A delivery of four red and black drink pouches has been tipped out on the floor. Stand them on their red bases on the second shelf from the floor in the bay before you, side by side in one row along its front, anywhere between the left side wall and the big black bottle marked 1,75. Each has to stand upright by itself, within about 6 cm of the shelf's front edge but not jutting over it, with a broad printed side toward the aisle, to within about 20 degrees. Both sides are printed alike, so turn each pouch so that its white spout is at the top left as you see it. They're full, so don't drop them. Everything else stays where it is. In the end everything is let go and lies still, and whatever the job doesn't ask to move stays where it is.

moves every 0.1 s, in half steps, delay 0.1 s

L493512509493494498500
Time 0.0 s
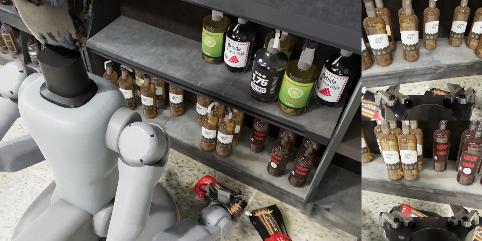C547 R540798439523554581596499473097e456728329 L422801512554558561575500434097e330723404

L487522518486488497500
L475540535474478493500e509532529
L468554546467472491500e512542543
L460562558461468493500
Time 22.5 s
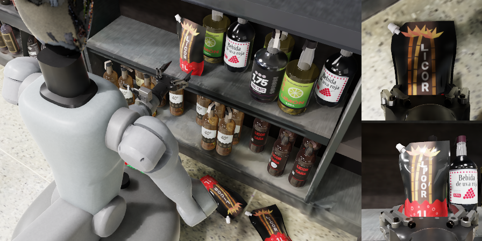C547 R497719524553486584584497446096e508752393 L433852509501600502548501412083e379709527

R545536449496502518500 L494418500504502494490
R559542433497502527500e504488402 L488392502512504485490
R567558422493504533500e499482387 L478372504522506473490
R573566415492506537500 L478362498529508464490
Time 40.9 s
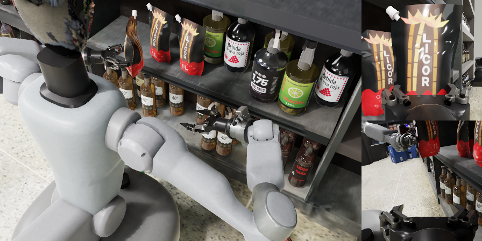C547 R508742474423532555561511579096e547694349 L455713534600501503503504400082e308669494

R591598453472514481500e502466489 L466472615503446497490
R589594452472514481500 L468478614502446499490
R591592451472514481500 L468482614502446499490
R589592448472514481500 L475494599502454499490
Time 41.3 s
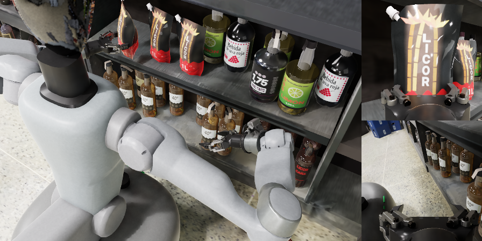C547 R527760464434553553570518569096e547687347 L447709560590500544544503410082e307668491

R587596442472514481500 L486506584502462499490
R587592442472514481500 L498520565501470502490
R585592443472514481500 L501530555500476504490
R584590445474516482500 L504528535500486504490
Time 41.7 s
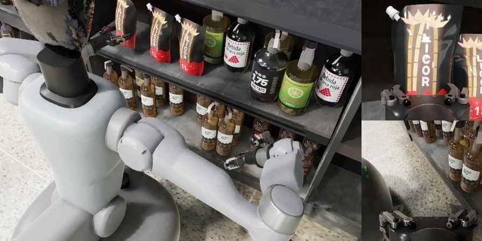C547 R544778452448572545579520558096e548685347 L444712576574501567567501426082e311672498

R582588444476516481500 L504520522501492504490
R582590440474516482500 L502508510
R582588440474516482500e491544505 L501502504
R578588441476516481500 L501496502
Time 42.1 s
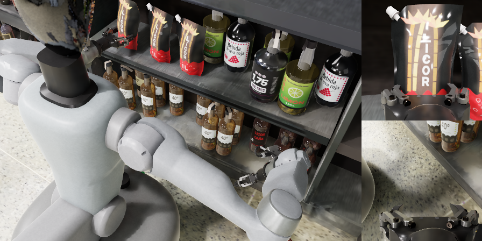C547 R562796439464587535587518545096e547689348 L444716580570503571571501430082e314674502

R577586444476516481500 L501496502
R578586439476516481500 L501496502
R577588437476516481500 L501496502
R570582440476514481500
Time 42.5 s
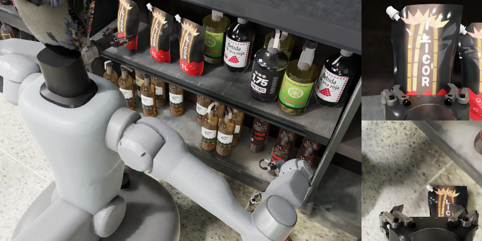C547 R578812426481596521594511533096e546698350 L444716580570503571571502430082e314674502

R562574447477514483500
R546562457482512487500
R538552465485510488500
R527534475488506492500
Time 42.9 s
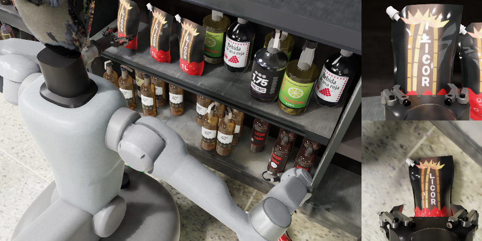C547 R590825416495600507597504523096e545706355 L444716580570502571571503430082e314674502

R517522487494504496500
R509512495
R503504497
R501500502
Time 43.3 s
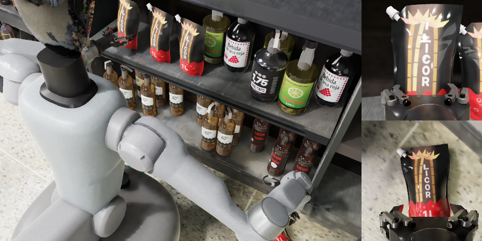C547 R593829413498600503598502520096e544709357 L444716580570502571571503430082e314674502

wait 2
L500506500
L500512500
L498514501
L498514501
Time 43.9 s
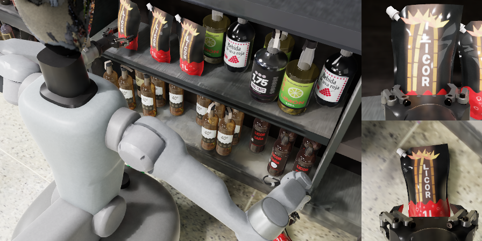C547 R593829413498600503598502520096e544709357 L445717580570502571571503430082e314675502

L498514501
L499516498
L498516501
L498516501
